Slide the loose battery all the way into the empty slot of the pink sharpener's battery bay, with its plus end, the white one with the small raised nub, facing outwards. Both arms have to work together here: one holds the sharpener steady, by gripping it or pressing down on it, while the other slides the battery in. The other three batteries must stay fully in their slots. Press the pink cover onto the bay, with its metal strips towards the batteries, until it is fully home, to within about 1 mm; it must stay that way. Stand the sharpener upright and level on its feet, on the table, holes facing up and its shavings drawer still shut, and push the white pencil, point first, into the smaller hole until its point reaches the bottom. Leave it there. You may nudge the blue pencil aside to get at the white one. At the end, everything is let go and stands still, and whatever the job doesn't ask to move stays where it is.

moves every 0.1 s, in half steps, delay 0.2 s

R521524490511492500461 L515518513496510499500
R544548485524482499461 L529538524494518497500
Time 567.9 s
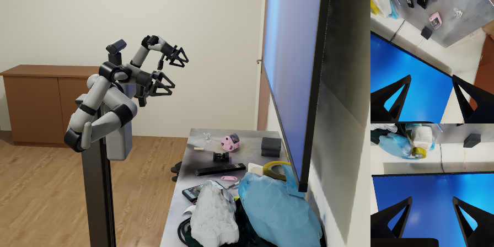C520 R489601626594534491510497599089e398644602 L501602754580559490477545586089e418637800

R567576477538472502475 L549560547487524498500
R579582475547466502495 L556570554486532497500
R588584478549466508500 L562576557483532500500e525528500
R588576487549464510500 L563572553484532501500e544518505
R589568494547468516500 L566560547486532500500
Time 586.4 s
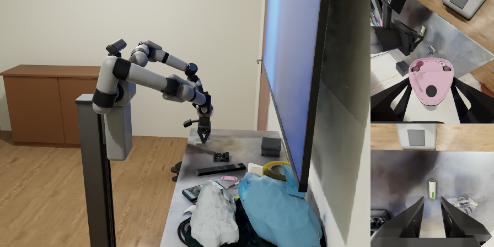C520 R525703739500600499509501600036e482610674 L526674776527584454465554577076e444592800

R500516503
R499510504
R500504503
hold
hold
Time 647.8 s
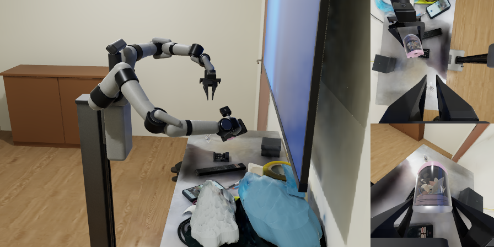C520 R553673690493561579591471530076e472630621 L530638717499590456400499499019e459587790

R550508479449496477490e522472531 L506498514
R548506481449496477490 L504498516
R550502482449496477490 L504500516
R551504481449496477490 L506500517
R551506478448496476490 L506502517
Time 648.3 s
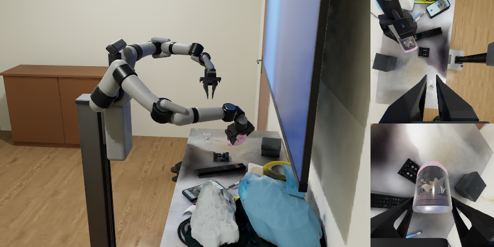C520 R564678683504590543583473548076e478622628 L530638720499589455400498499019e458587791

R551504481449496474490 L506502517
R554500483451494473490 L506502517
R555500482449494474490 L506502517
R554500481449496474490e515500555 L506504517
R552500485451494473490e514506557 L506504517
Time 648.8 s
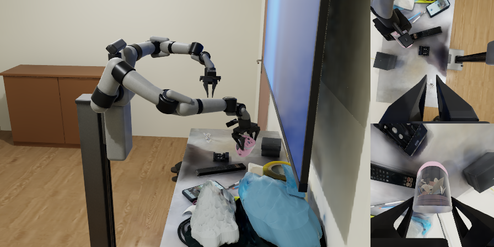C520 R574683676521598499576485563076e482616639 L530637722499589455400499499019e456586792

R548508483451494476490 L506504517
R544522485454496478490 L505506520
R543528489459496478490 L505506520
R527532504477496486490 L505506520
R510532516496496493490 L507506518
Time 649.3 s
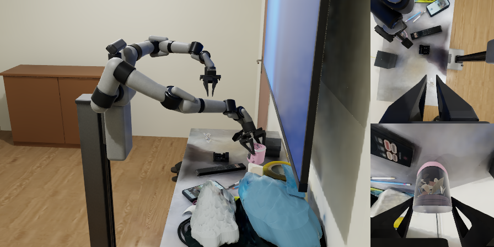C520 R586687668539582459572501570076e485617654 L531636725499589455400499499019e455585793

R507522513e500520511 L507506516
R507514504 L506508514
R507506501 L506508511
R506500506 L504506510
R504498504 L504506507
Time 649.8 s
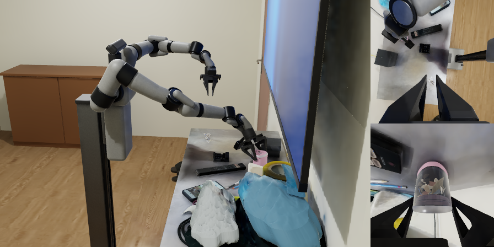C520 R588694669542578455571502570076e486621662 L531636727499589455400499499019e454585793

R506498503 L504506507
R506498500 L503506506
R504498501 L504506507
R504498501 L503504506
L503502503
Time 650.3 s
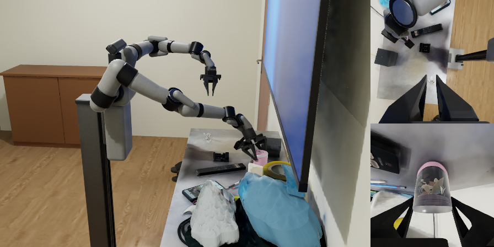C520 R588694669543578455571501571076e486621663 L531636728500589455400499499019e454585793

hold
hold
hold
R500500500500500500515
R500498500500500500515
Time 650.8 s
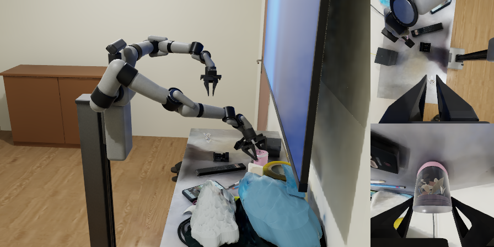C520 R588694670544578455571501571076e486622663 L532637728500589455400499498019e454585793

R500500500500500500514
hold
hold
hold
hold
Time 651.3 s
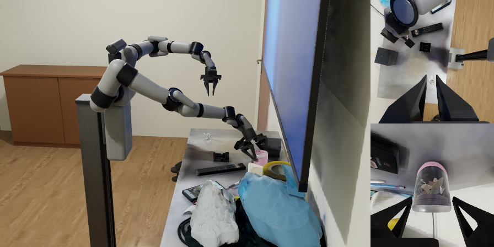C520 R588694670544578455570501571089e486621662 L532637729500589455400499498019e454585793

R486476511
R471454525
R462418527504508499500
R457400514509516497500
R456442473521530499500
R465482439530540499500
R464508420534546503500
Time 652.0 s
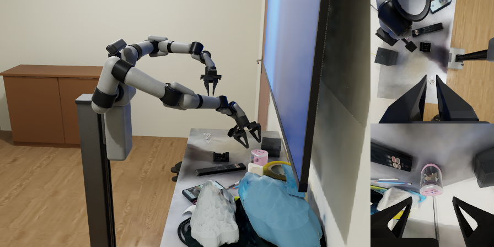C520 R580680678543581459574495567089e484613651 L532637729500589455400499498019e454585793

R464512423537546503500
R462508436538542502500
R462508442538542502500
R465508439540542500500e468526430
R465510436540544500500e465532430
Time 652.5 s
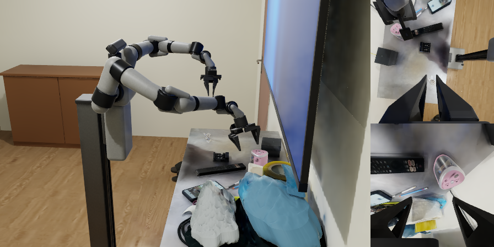C520 R571679663530592473593479531089e479613633 L532637729500589455400499498019e454585793

R462514436538544502500
R461514440537542503500
R464510443537542500500
R465508442538542499500
R462512442538542502500
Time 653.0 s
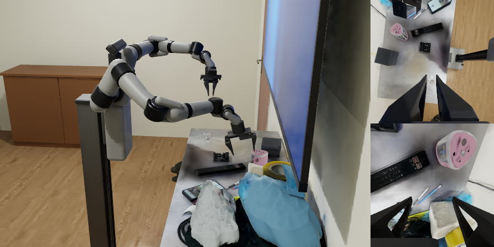C520 R564679650525597496596475487089e471619618 L532637729500589455400499498019e454585793

R460516439537542503500
R461514443538540502500
R461514443538540502500
R461520443538542502500
R461526446537542503500e446570480
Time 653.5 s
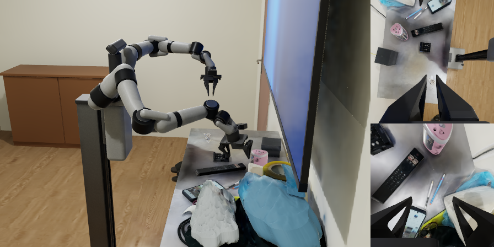C520 R557679636530593521583485446089e459628606 L532637729500589455400499498019e454585793

R473548473524526504500e467566498
R487570501513510504500
R496548516507500504500
R499516507
R501496501
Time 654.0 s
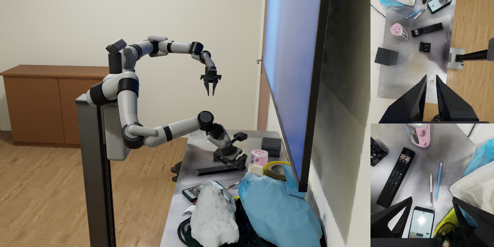C520 R552687628536588532567500426089e451640603 L532637729500589455400499498019e454585793

R503494503
R501494504
R500496503
hold
hold
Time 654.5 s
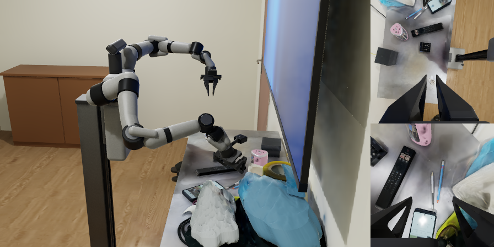C520 R552688628535588533567501426089e451641604 L532637729500589455400499498019e454585793

hold
R508522509501498499460
R515542516501498499460
R510540516500500500460
R507536516500500500480
R508534509
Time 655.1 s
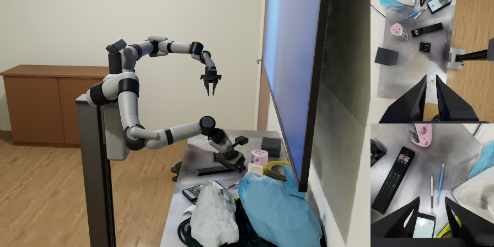C520 R554691630536587534568501427047e452643605 L532637729500589455400499498019e454585793

R504538507
R503534509
R503528506
R500524503
R499524501
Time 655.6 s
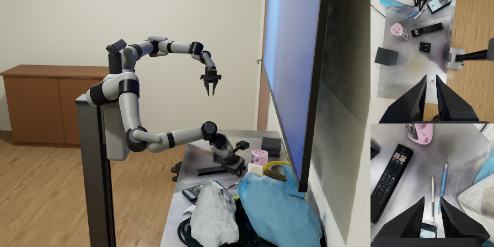C520 R556697632536587534568501427034e453646608 L532637729500589455400499498019e454585793

R497526500
R496526501
R496524501
R497516500
R497512500
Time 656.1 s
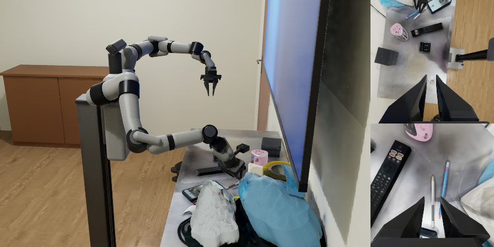C520 R556701632536587534568501427034e454647609 L532637729500589455400499498019e454585793

R497510500
R497510500
R497510500
R497508500
R497508500
R500504500
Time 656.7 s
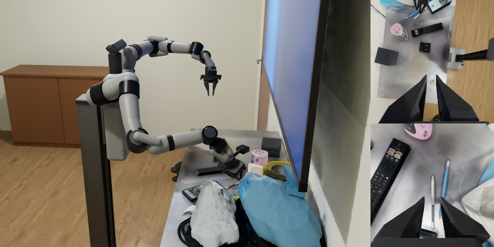C520 R556702632536587534568501427034e453648609 L532637729500589455400499498019e454585793

hold
hold
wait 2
R500500500500498500488
R500500500500498500488
R499500499500500500493
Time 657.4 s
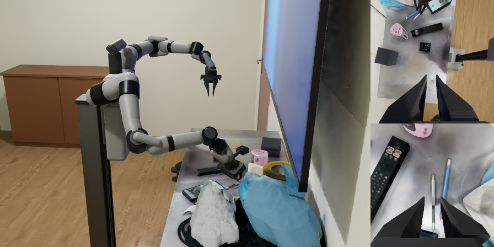C520 R556703632536587534568501427031e453648610 L532637729500589455400499498019e454585793

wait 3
R500506500
R500512500
R500516500
R500514500
R500514500
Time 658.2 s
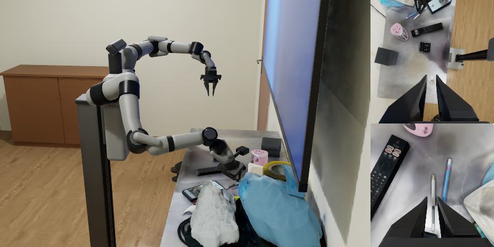C520 R556704632536587534568501427021e453648610 L532637729500589455400499498019e454585793

R501514501
R500516500
R500512500
R500506500
hold
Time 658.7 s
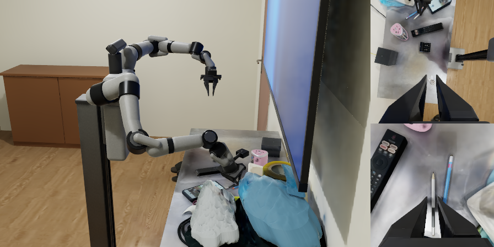C520 R556706632536587534568501427021e453649610 L532637729500589455400499498019e454585793

hold
hold
hold
hold
hold
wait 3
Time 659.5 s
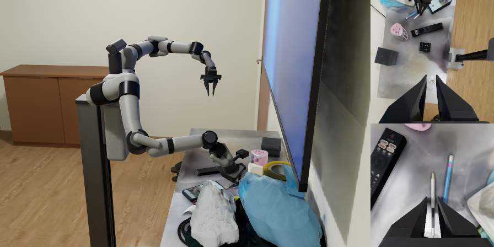C520 R556707632536587534568501427021e453649610 L532637729500589455400499498019e454585793

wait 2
R500502503500500500494
R500502503500500500494
R499502501500500500489
R497500500500500500491
R497500497499500501493
R497500497499500501495
R497500497499500501495
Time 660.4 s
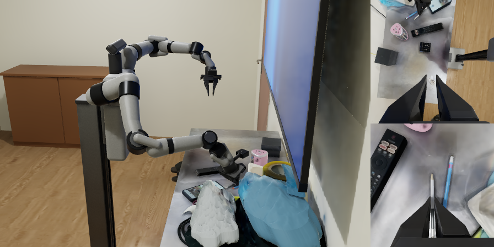C520 R556707633536587534568500427006e453650611 L532637729500589455400499498019e454585793

R497500497500500500495
R499500499500500500504
hold
R499472499
R499442499
R507412507487490498500
R518392519477478497500
R528404529466470494500
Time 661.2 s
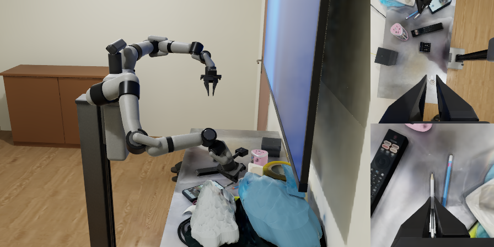C520 R555703632535588532568500427006e454647610 L532637729500589455400499498019e454585793

R532426527459468493500
R527446530459468495500
R527452533459468495500
R529450536460466494500
R534442537460464494500
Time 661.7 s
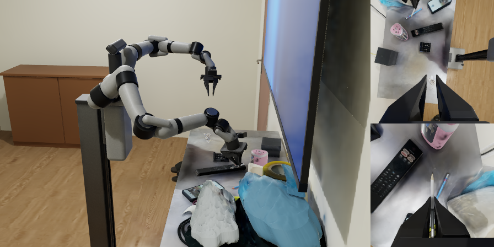C520 R559688639530595510585478452006e462631610 L532637729500589455400499498019e454585793

R531444534459466495500
R531448537460466494500
R531450540460466494500
R527452538459466495500
R527452538459466495500
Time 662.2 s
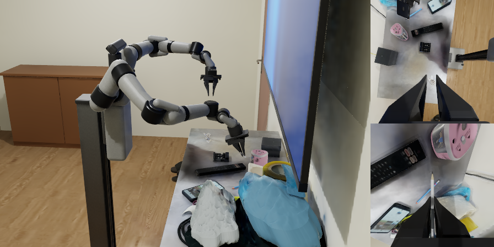C520 R565680648535593485593464491006e470619617 L532637729500589455400499498019e454585793

R529450538459468495500
R528452537459468495500
R528454540459466495500e517478534
R527458538458466497500e515482533
R525464537458468497500
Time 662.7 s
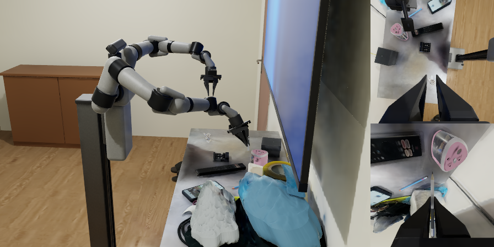C520 R571672656546581464588465533006e475610626 L532637729500589455400499498019e454585793

R525466537458468497500
R529462538459468495500
R531464537459468495500
R529470536459468495500
R527484536463472497500
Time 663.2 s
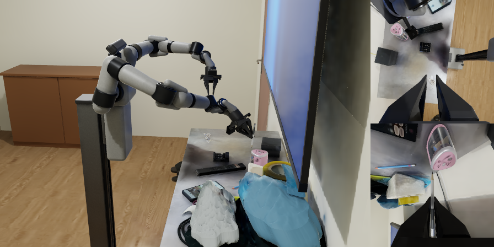C520 R577666665560564452572483568006e478607635 L532637729500589455400499498019e454585793

R524498533468474495500
R514510523483484497500
R507518510496496499500
R504506501e501516499
Re500512494
